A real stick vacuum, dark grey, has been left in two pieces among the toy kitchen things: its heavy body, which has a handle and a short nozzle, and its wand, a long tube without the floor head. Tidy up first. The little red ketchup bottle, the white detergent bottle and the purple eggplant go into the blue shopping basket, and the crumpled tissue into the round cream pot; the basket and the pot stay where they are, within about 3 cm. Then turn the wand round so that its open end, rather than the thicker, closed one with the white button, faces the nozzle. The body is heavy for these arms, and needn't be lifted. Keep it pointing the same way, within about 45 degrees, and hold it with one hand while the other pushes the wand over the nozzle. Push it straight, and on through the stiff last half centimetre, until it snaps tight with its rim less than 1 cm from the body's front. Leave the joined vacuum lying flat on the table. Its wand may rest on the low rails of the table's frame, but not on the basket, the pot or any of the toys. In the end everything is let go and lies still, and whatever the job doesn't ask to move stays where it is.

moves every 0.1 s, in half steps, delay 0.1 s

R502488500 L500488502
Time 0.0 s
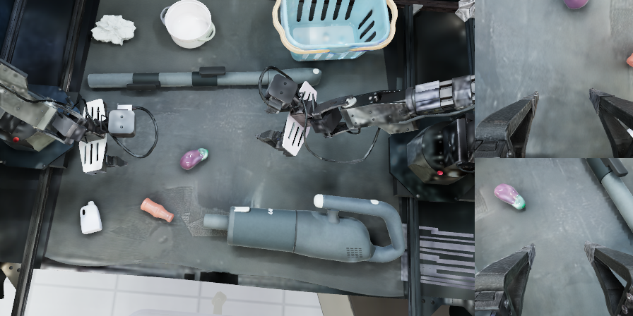C575 R513701321433572518535509593057 L438713310540592499509495401058

R504478500500498498500 L500474502
R508442499498498494500 L506438506500502502500
R508410501496500494500 L513406507
R520376498491498489500 L519374517500500502500
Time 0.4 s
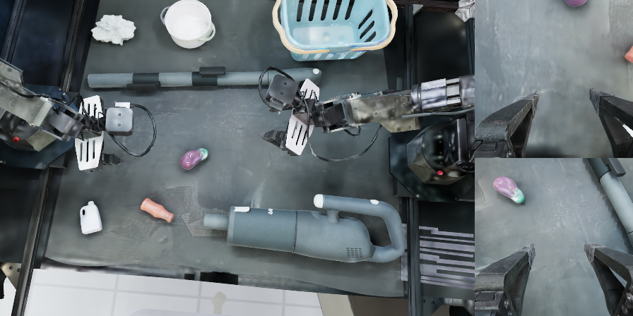C575 R516696322438576518532504595057 L437706311537593499508496400058

R532362495491496485500 L522356524500502504500
R550358496490492481500 L525346534500502504500
R564360497494490478500 L527346542500502504500
R576366500496488476500 L530348550500502506500
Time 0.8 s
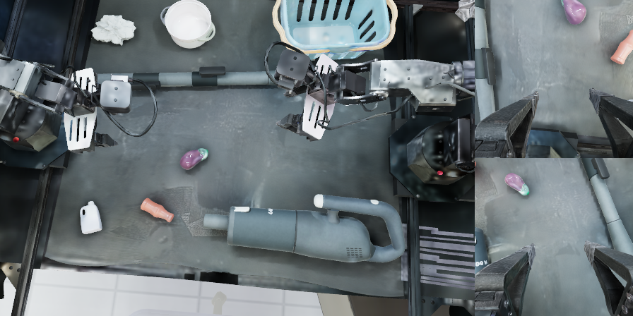C575 R525674321449585512527503596057 L440682316532595500506497400058

R584372499496486472500 L533350556501502508500
R586382499498486472500 L533358558503502508500
R584388501498486474500 L531362556502502506500
R574402500498488478500 L528376550500504506500
